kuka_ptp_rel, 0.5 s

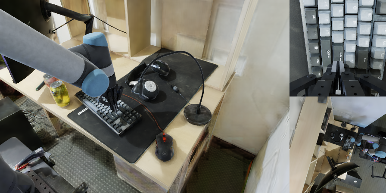R joints -194 -79 129 -140 -100 -95, 446 -15 78, -3 -17 -99, 99 -15 -1, 1. Camera 67 -464 627, 60 46 -65, 59 -81 -2

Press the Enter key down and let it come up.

PTP_REL {A1 0.21, A2 2.63, A3 1.23, A4 -3.86, A5 -0.01, A6 0.22}
GRIP(0.2)
